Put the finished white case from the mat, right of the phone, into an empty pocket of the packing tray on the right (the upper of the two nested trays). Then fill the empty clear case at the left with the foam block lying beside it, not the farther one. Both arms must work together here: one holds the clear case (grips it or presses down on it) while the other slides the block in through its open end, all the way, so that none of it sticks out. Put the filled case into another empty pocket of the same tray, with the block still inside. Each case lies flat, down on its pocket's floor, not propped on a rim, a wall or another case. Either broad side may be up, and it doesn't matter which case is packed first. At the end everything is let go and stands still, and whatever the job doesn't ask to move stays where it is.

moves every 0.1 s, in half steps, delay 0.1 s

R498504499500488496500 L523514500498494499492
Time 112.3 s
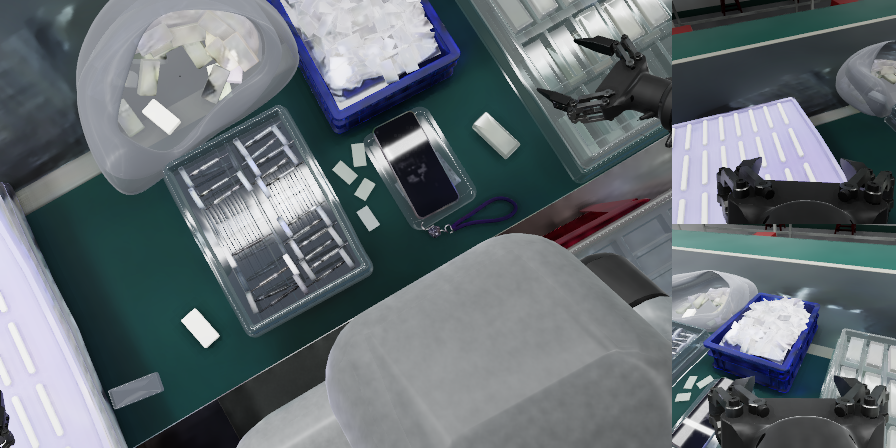C581 R577778349433558547559502581090e614758227 L385775234485559579599504516090e475754141

R496510495501476491500 L546528502495490497492
R494518494500456484490e599438552 L586548505491484495478e605484493
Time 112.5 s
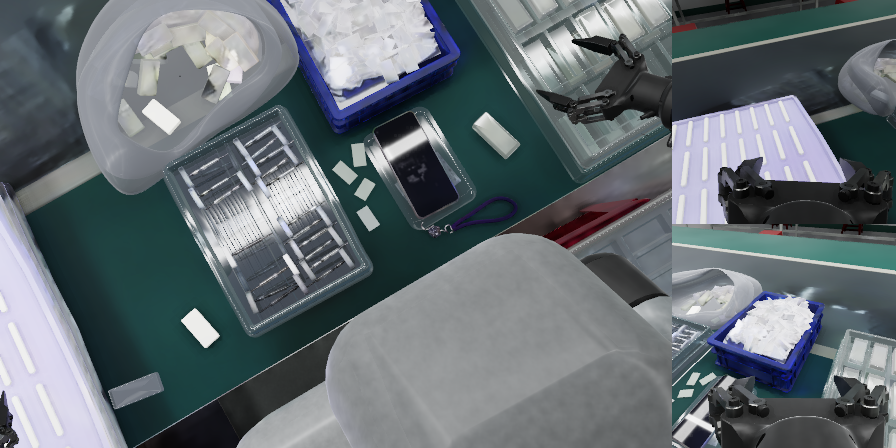C581 R577779349432559544555501584090e617757229 L388777234482560578598504519086e479754142

R493524491501442479490e620416576 L608558506489478496482e636470495
R498530492499436474486 L629568507486474492469
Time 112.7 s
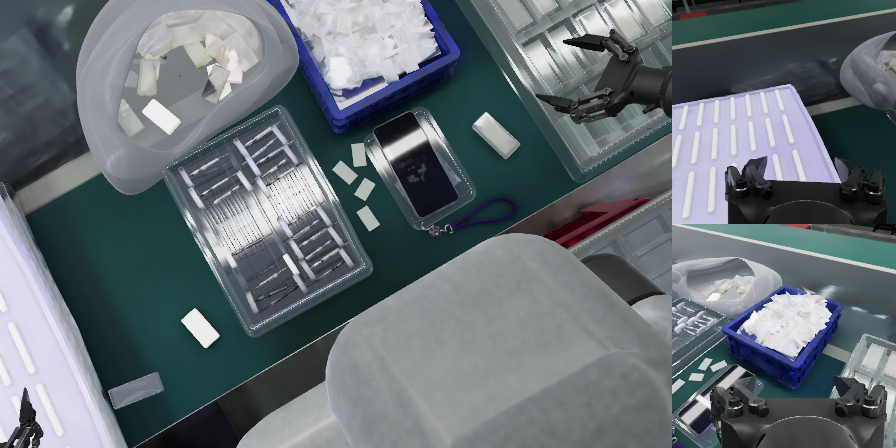C581 R576780348428562532540498592085e625752234 L396783233477563574596503527074e490753142

R495528492499436474491 L628564511485472494477
R494526494501434475488e581402621 L629562514488476493485e614402473
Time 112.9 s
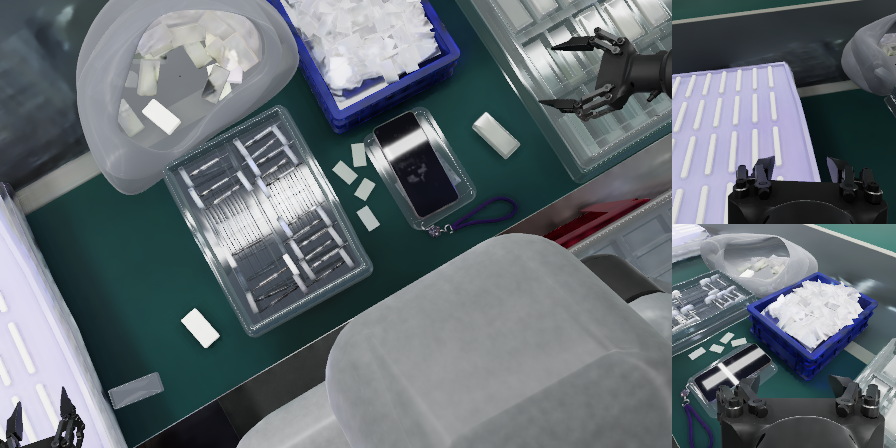C581 R575783346428568516517495598077e635744244 L408791233471568567593503537056e505748142

R493524496501434475491e576380627 L631562515492480490500e561366425
R498530492500434472488 L640574504489480487500
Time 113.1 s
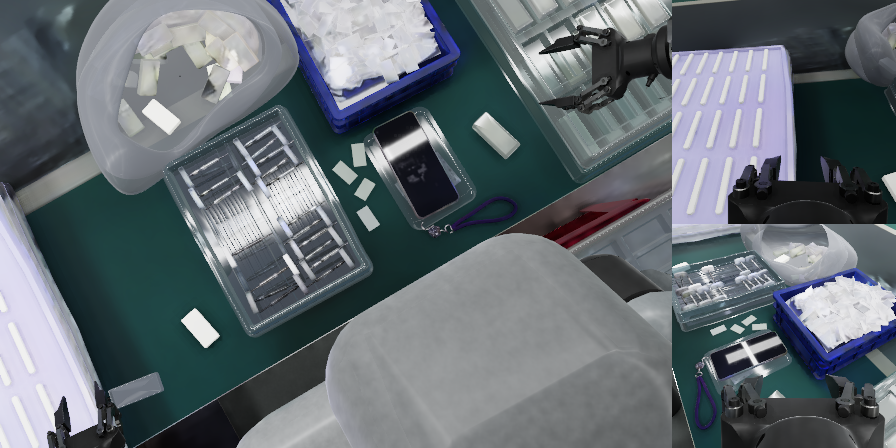C581 R574785346432573501494493600070e642735255 L419797235465571562589503546047e516739140

R496528491500434472492 L639574509489476487500
R493526491499434474488e514380641 L634568510490476485500e508438472
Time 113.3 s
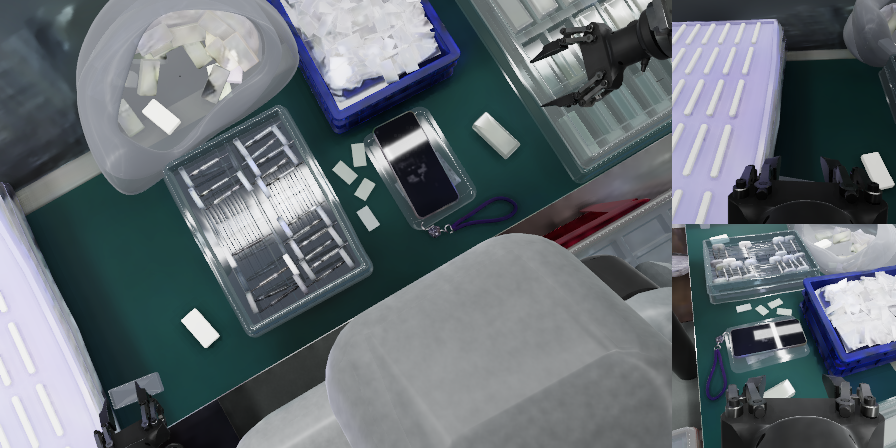C581 R574789345440579486470494595064e647724268 L431804234462575555584503553047e520728134

R494524494499434474492e494368646 L628564511492478486500e496462479
R500526493505434475493 L596550506494484490500
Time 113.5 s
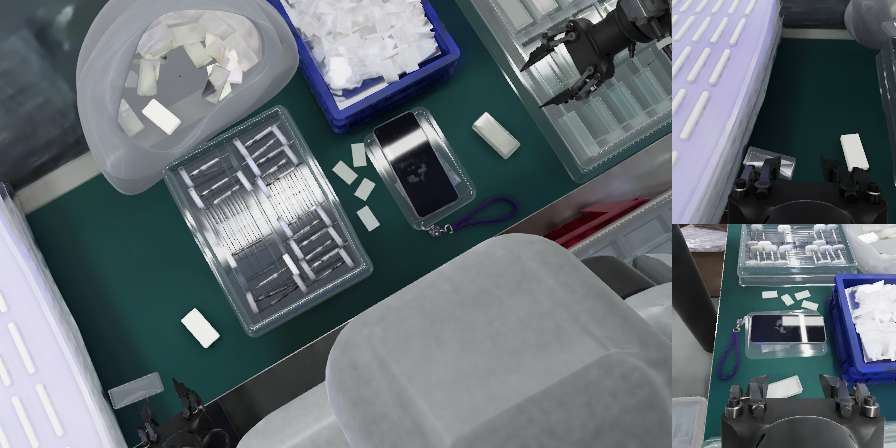C581 R572791344451583474449497586057e647713281 L443811235460578549579502561047e521722132

R500526493511432478500 L573538506496490491500
R497526493515432483500e461404593 L531518502498496496500e479502488
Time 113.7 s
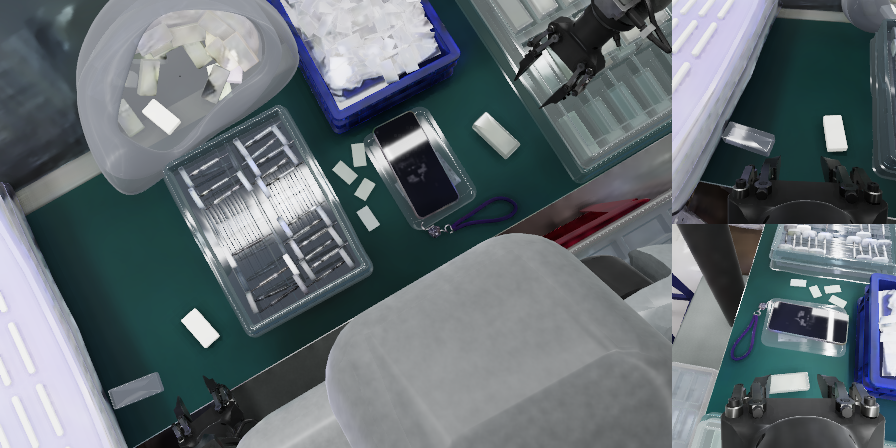C581 R572794343464587466430499572054e645702293 L452816236461580545576500565047e521721131

R497524493517432487500 L512506503e461504479
R496526488520434493500
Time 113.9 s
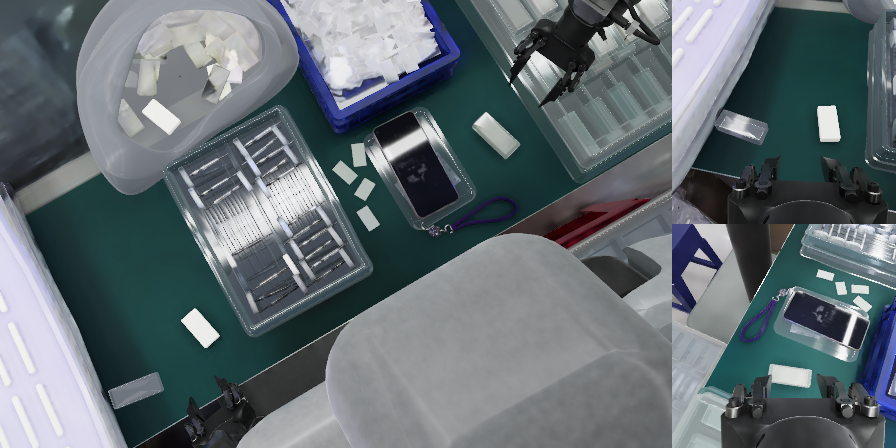C581 R571796343476591465415498553053e642694301 L455817236461581544575500566047e520721130

R494526487520434498500
R490526485520436502500 Le458506480
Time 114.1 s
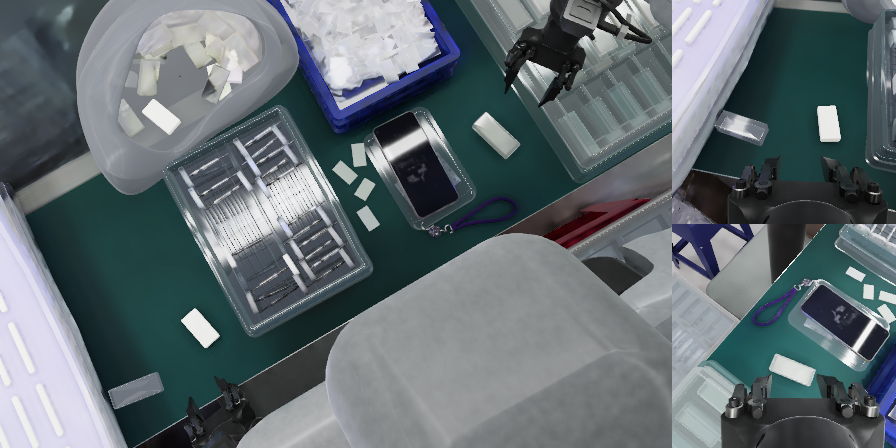C581 R571799343486594468405496531053e639689306 L455817236461581544575500566047e517721129

R489524487521436501500 Le445508474
R489526484520436502500
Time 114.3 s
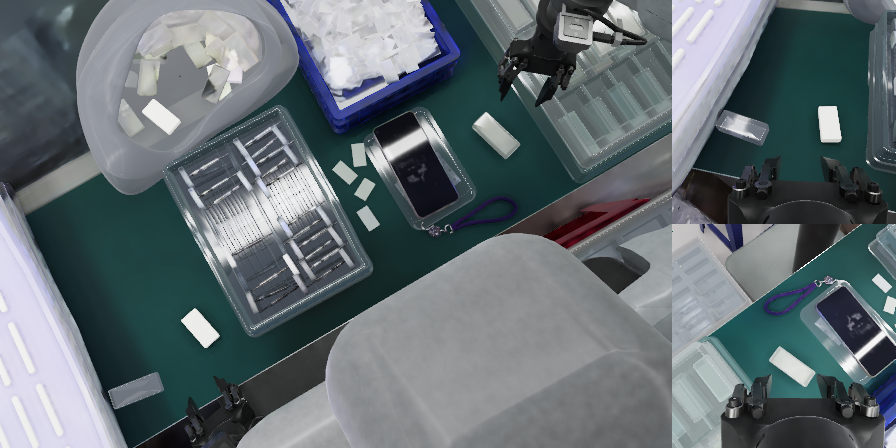C581 R570802342492596473400494508053e638688308 L455817236461581544575500566047e514721127

R488524486520434502500
R490524485520434502500 Le443506478
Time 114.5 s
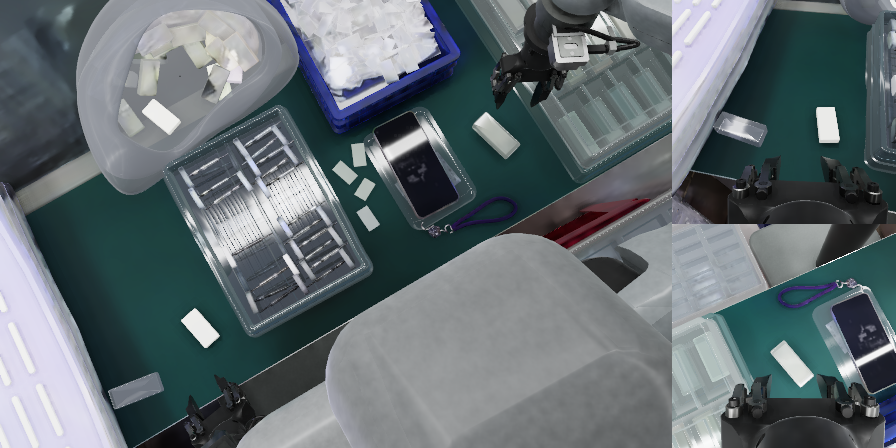C581 R569805341496598479401493485053e636685310 L455817236461581545575500566047e511722126

R502516497525428501500e457412533 Le428508473
R501514494523436500500
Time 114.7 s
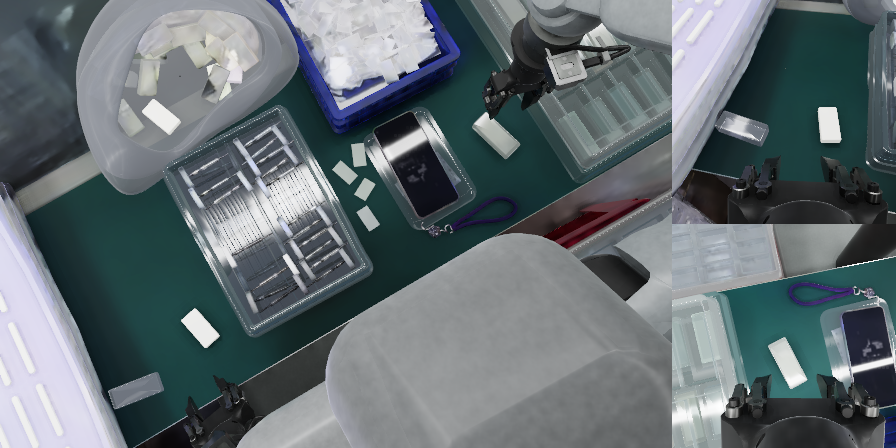C581 R568808340498599486408493461053e632677313 L454817236461581545575500566047e508722125

R494518490519442500500
R488516486512458503500e489486507 Le439506482
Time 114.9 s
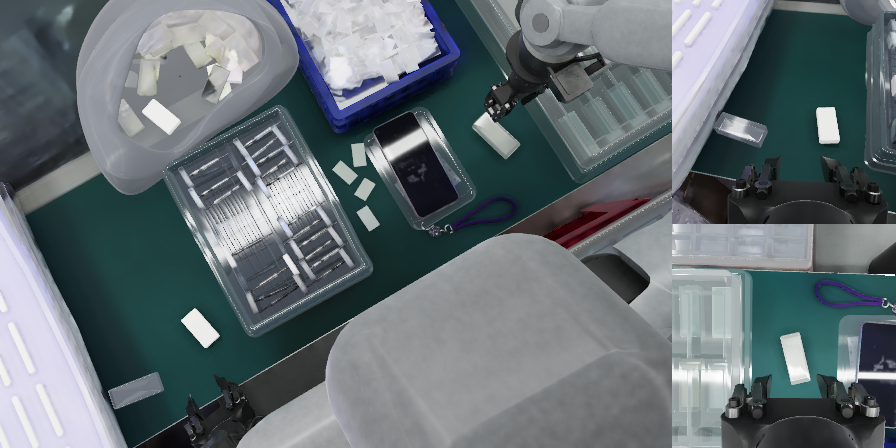C581 R568809341501600495419498441053e631674314 L455817236461581545575500566047e504722124

R493512484505472503500e477470514 Le425506481
R504506493503486499500
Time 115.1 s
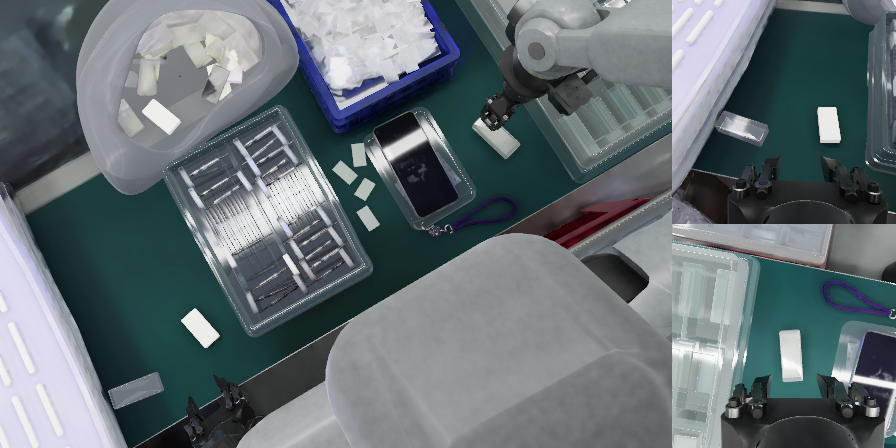C581 R566811340500600499428499431053e630673314 L455817236461581545575500566047e501723123

hold
hold
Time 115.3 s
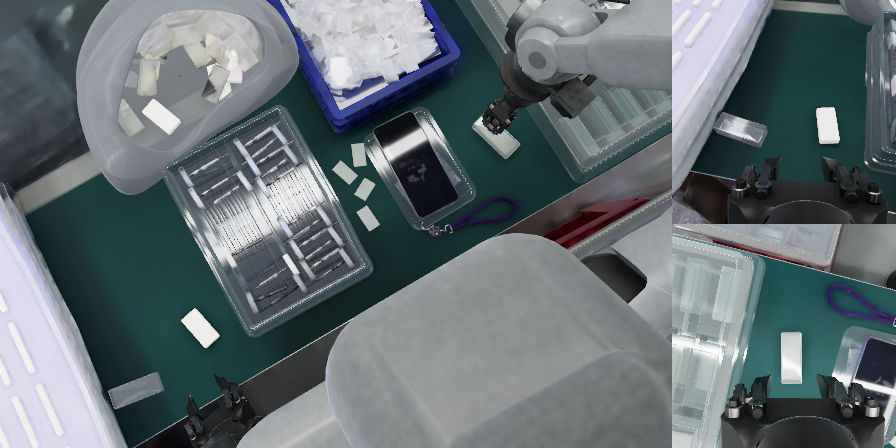C581 R567811339500600500430500428053e628671315 L455817236461581545576500566047e498723122

hold
hold
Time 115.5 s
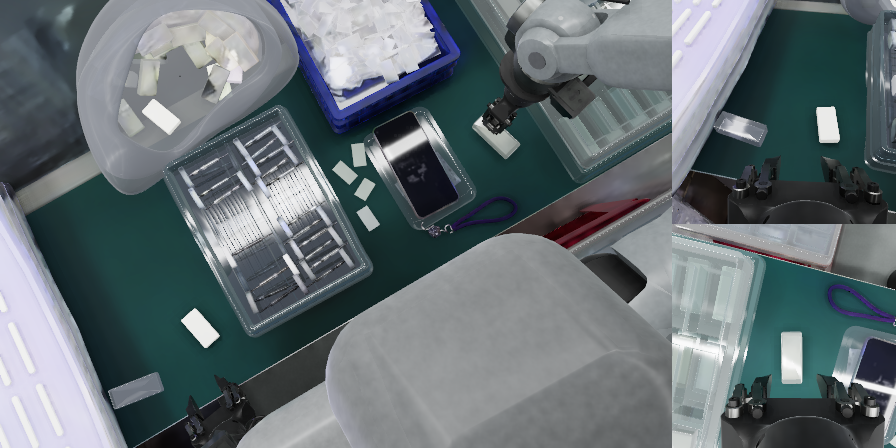C581 R567811339500600500431500428053e628671315 L455817236461581545575500566047e497723122

hold
hold
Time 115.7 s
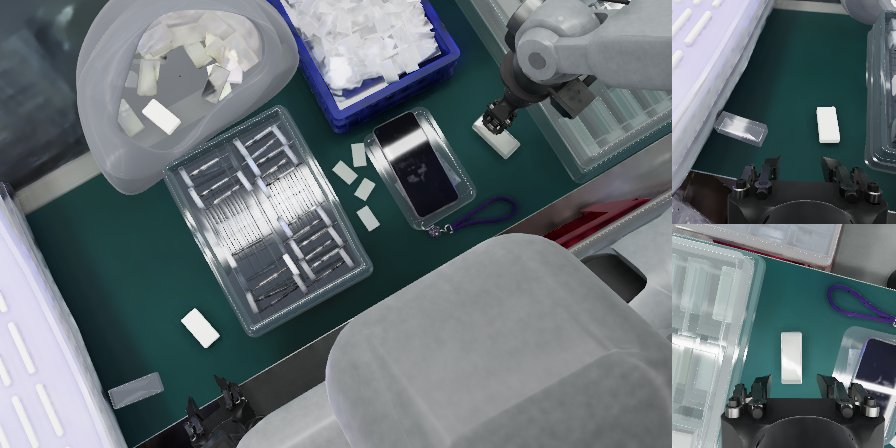C581 R567811339500600500431500428053e628671315 L455817236461581545575500566047e497723122

hold
hold
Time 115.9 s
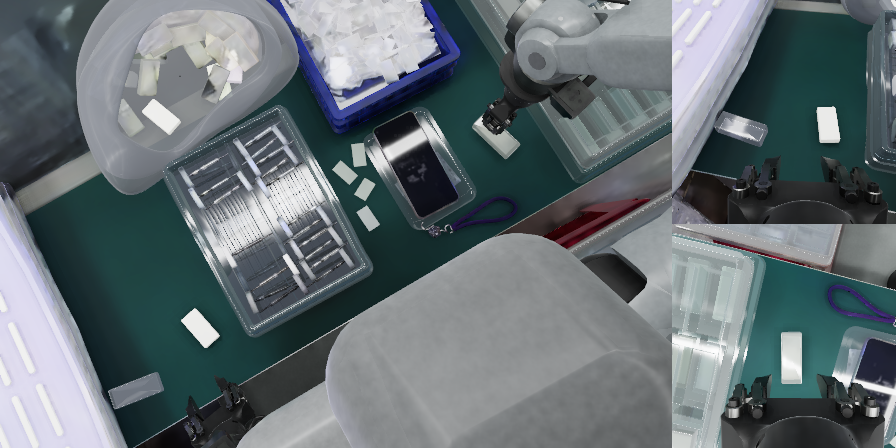C581 R567811339500600500431500428053e628671316 L455817236461581545575500566047e496723121

hold
R501524498 L494498499496512500500
R505548496 L487498499492526498500
R511572493e448504548 L468494499488546497500
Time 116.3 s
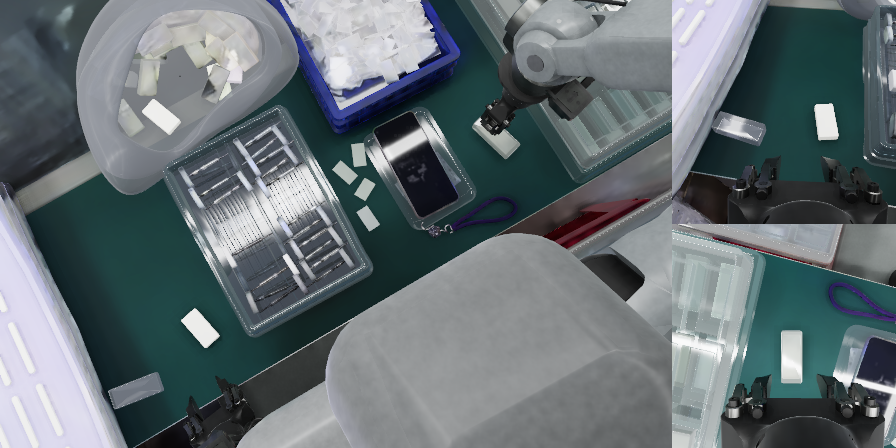C581 R566814340500600501431501428053e627672317 L455817236465582545579500561047e491723121

R512584491e432504559 L458490496483558497500e314476487
R517570491499498495500 L448486497482564499504e281456504
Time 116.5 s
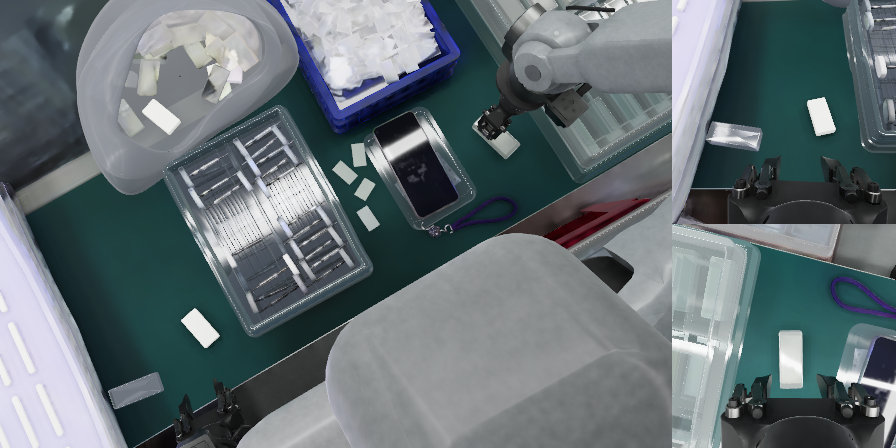C581 R566821340498600501430500429053e623673321 L453817235476585546589501546047e478721119

R511556490 L452488499482568499500
R504538493 L451490496482568499505
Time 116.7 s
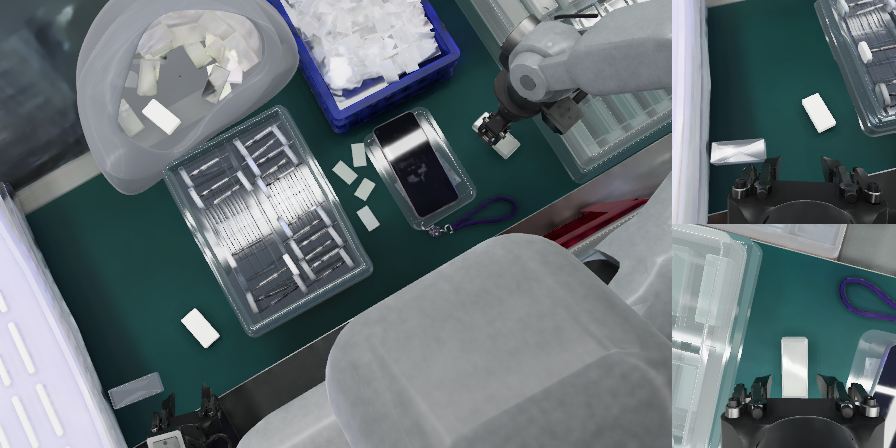C581 R567827339500600501430501428053e617674326 L449816235488588545597501523048e455716120

R504528498e468506523 L454496491480568498500
R501514498498500499470e475498515 L450496491480568502500
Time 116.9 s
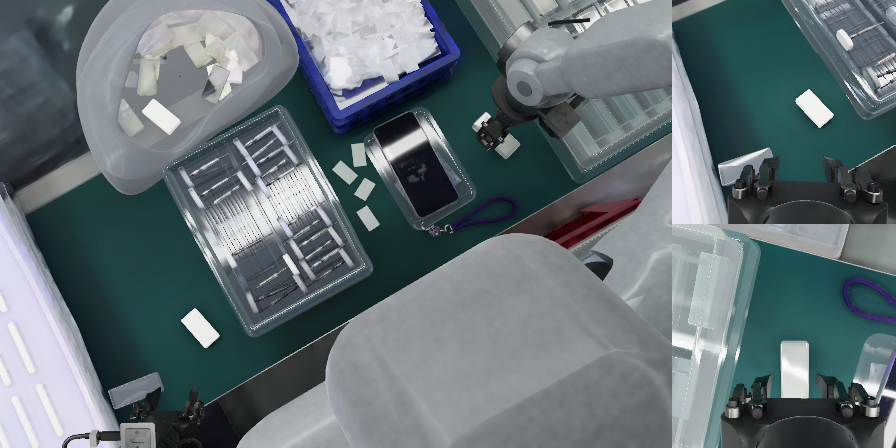C581 R568831338500600501430501428053e615676328 L445815235501591541600500498051e434708127

R504506500498500499470 L441494490481566508500e380422587
R502502501500500500479 L447494491483566513500e413442576
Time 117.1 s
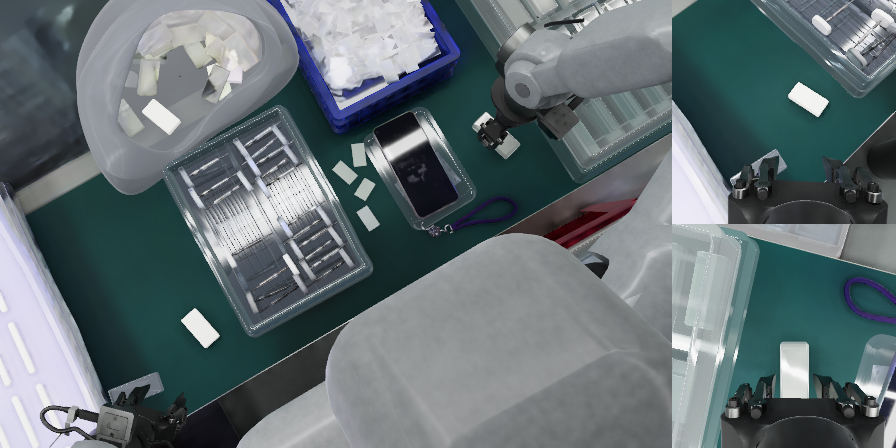C581 R568832338500600500431501428037e613676329 L441814234510594534596499473052e419700135

R501500503500500500494 L451496492485566514500
R500482500500502500494 L456496492485564514500
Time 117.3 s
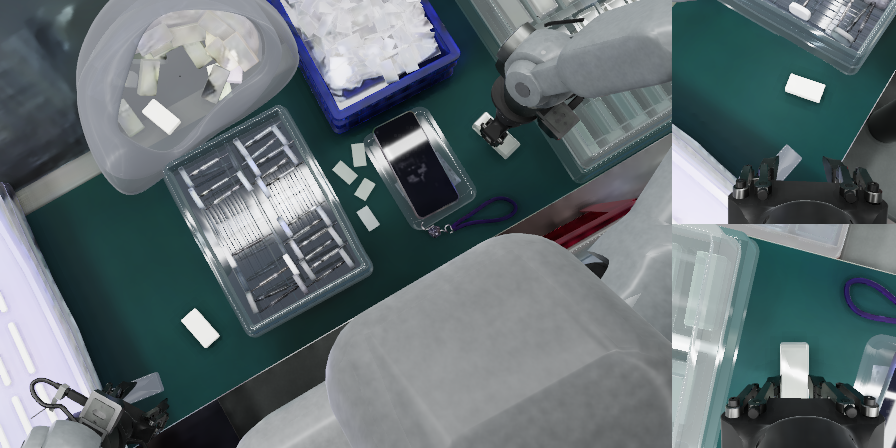C581 R568832338500600500431501428030e613675329 L436813233513596525587502450052e411694143

R500462500500502500494 L450494494486564515500
R495432504501506503504e533456468 L456494495487562513500
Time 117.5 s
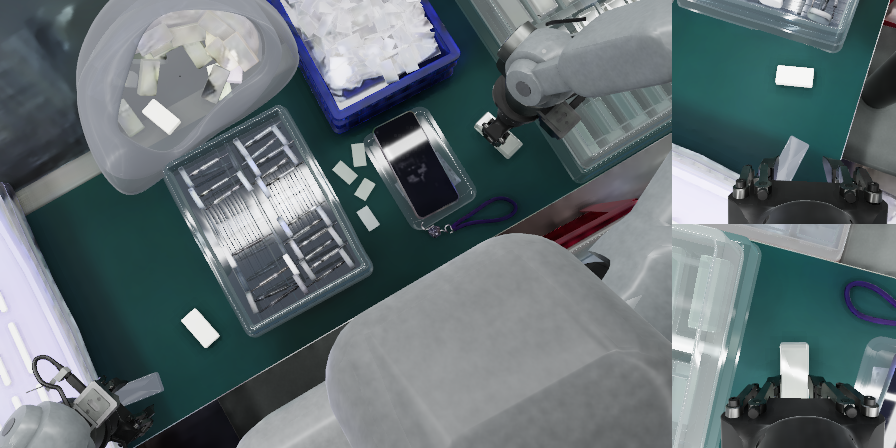C581 R569830338501600500431501428030e614674328 L432813232513598517572502431052e407693148

R494410506501510503500e540444456 L456494495486558512500
R504398528503516502500 L467496497489544510500
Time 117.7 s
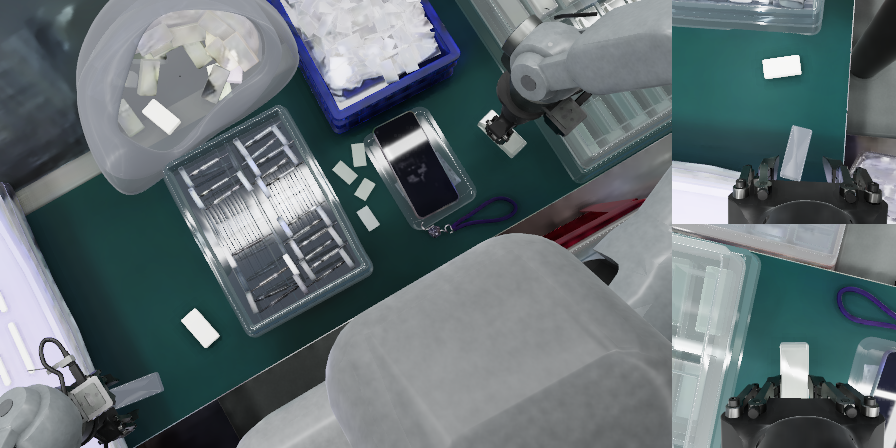C581 R569823337502600499429501430030e617670325 L428812231512599509554502416052e404692152

R512394547504520505500 L474498501493530508500
R535436582504520505500 L489500498495514504500
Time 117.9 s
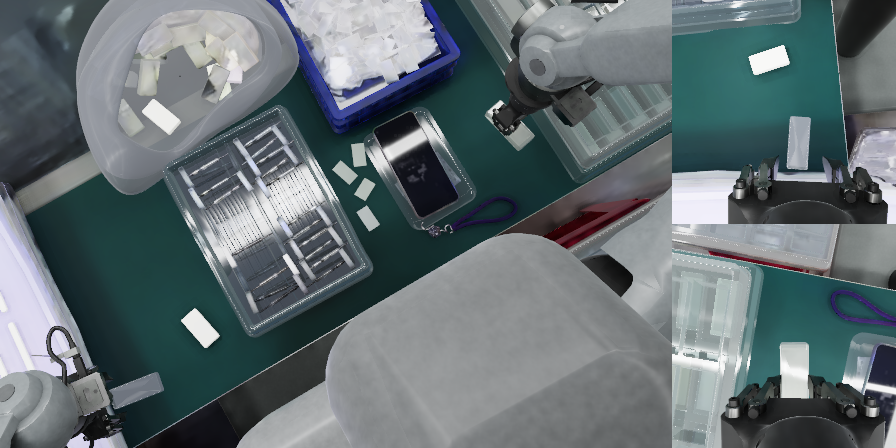C581 R571814339502600499425500434030e621664320 L425812231510599504541500409052e402691155

R552478608505516503500e488470497 L495498501
R566502612504516500500e475486515
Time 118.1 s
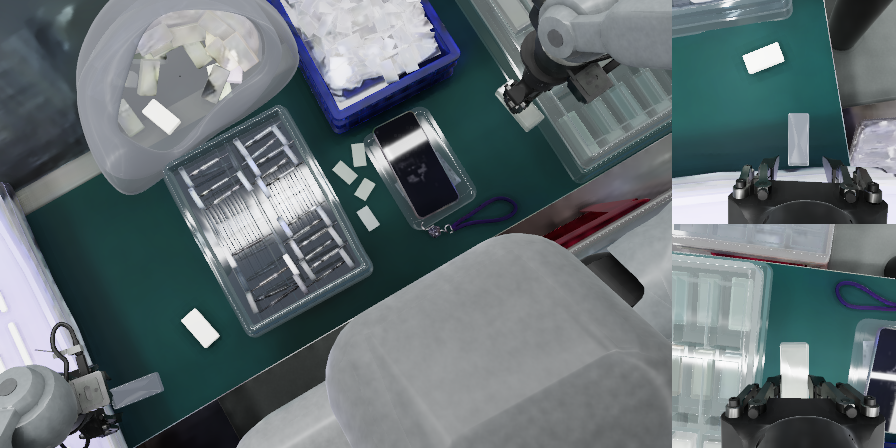C581 R574809347499600499421499439030e623660317 L424812231509600503538499407052e401691157

R570506598502514497500
R554506570502510497500 L496500500
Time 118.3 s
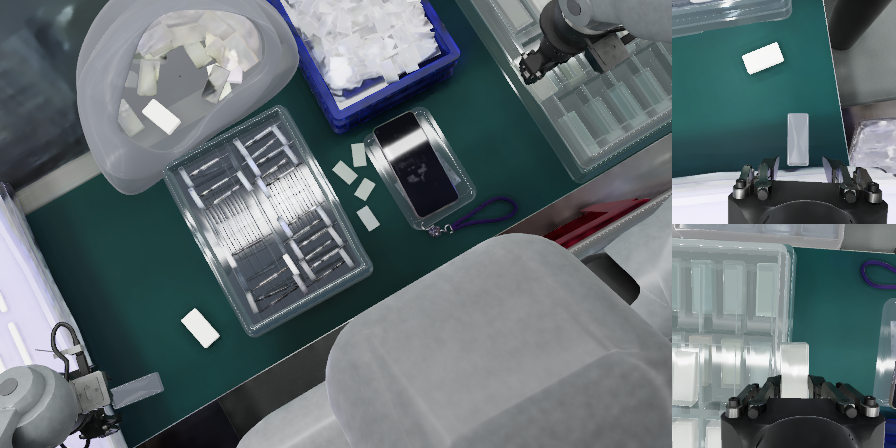C581 R580809357499600500418499443030e620659318 L424812231509600503538499407052e401691157

R534504548501508498500 L496500500
R512502519e488498509
